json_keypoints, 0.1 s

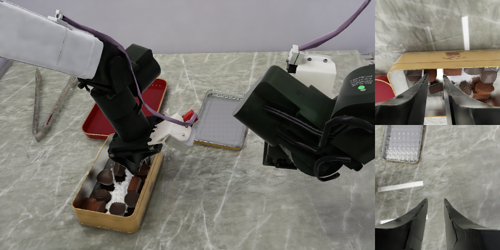R 214 -139 138, 81 -12 -58, -15 -99 1, 27. L 264 117 40, -7 -33 -94, -98 21 0, 27. Camera -138 12 516, 73 2 -68, 0 -100 -2
{"right": {"points": [117.2, -123.7, 207.6, 217.3, -115.6, 137.9, 210.4, -161.8, 138.3]}, "left": {"points": [273.0, 156.5, 153.0, 241.2, 121.5, 40.2, 287.4, 111.6, 40.2]}}

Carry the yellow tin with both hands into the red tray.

{"right": {"points": [117.2, -123.7, 207.8, 217.2, -116.0, 138.1, 210.5, -161.3, 138.5]}, "left": {"points": [267.8, 160.0, 176.3, 244.5, 119.4, 63.4, 289.5, 110.1, 66.9]}}
